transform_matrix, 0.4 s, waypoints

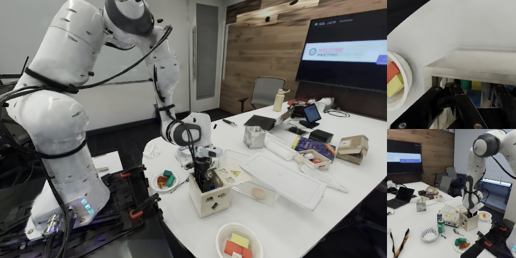R 409 -115 101, -15 -30 -94, 17 93 -32, 35. Camera 126 -511 649, 46 77 -44, 86 -52 0
matrix: -0.974 0.169 -0.150 0.409 0.207 0.932 -0.296 -0.115 0.090 -0.320 -0.943 0.101; gripper: 0.035

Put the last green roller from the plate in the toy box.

matrix: -0.981 0.133 -0.138 0.409 0.169 0.941 -0.294 -0.107 0.091 -0.312 -0.946 0.197
